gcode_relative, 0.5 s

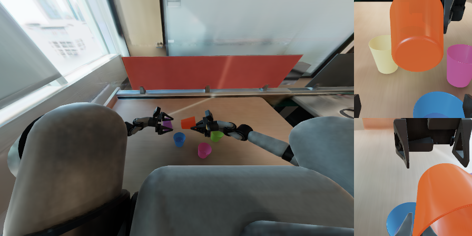R 414 -28 181, 6 98 -21, 100 -6 1, 4. L 456 95 165, -1 -99 -17, -100 1 1, 83. Base. Camera 64 60 628, 69 0 -72, 0 -100 0

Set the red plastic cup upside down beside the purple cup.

T1 G91 G1 X-0.4 Y5.5 Z-3.1 A8.4 B-0.3 C0.5 S0.0
T2 G91 G1 X-8.1 Y-8.3 Z6.5 A-7.0 B-0.1 C-0.2 S84.1
